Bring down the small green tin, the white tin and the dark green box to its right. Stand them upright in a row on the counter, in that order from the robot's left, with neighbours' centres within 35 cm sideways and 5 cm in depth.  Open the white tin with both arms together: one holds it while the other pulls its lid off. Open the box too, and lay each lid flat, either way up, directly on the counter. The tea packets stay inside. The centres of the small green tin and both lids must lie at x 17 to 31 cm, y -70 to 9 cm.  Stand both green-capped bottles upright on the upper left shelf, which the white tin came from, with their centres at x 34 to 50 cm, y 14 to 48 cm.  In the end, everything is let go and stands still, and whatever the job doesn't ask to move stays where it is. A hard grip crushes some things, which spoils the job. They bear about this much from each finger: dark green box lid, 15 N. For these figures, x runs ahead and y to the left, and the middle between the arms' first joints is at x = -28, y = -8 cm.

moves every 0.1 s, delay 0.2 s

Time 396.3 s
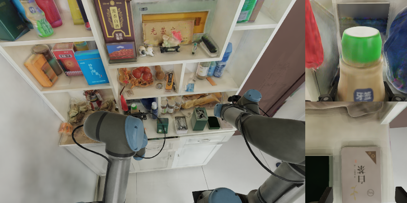C550 R630729398500598517600500502088 L464721412479535591597501523061

L503496491
L503495492
L503494492
L504493491
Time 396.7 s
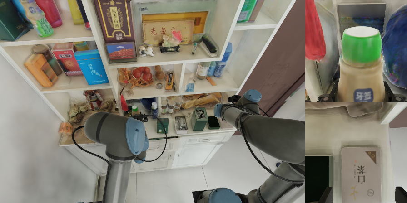C550 R630729398500598517600500502088 L465720408479535591597501523061

L504491491
L504490490
L504487490
L503486491
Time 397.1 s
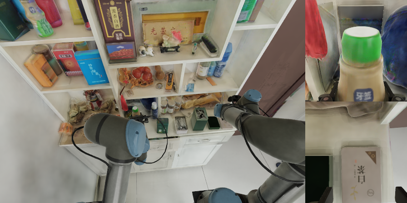C550 R630729398500598517600500502088 L467718405479535591597501523061

L502486492
L502488493
L502492496
L501496498
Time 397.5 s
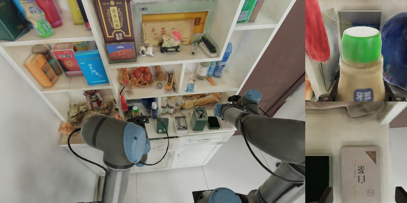C550 R630729398500598517600500502088 L468714402479535591597501523061

L500498499
L500498500
L500498500
L500498500
L500498500
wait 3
